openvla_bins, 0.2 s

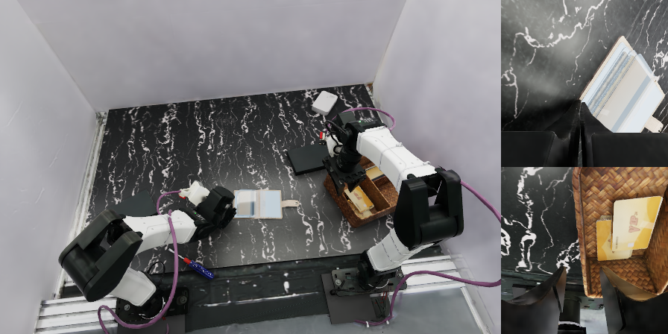R 282 63 883, 1 49 87, 93 -33 17, 35. L -63 142 946, 13 -14 98, 60 -78 -19, 0. Camera 891, -2 -54 -84

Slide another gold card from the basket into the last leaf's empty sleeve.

128 130 132 128 128 128 101 128 128 128 129 128 128 0
